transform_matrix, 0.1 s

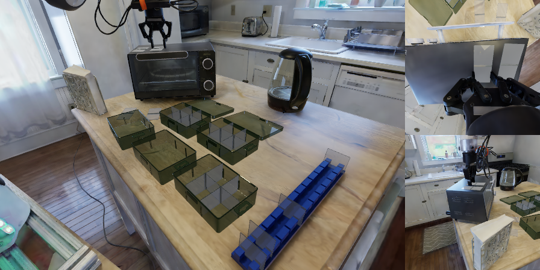R 755 125 217, 0 -1 -100, -51 86 -1, 50. Camera 9 -560 384, 71 45 -54, 52 -85 -4
matrix: -0.858 -0.513 0.002 0.755 -0.513 0.858 -0.010 0.125 0.004 -0.010 -1.000 0.217; gripper: 0.050

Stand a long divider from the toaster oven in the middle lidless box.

matrix: -0.857 -0.516 0.001 0.733 -0.516 0.857 -0.009 0.122 0.004 -0.008 -1.000 0.257; gripper: 0.040
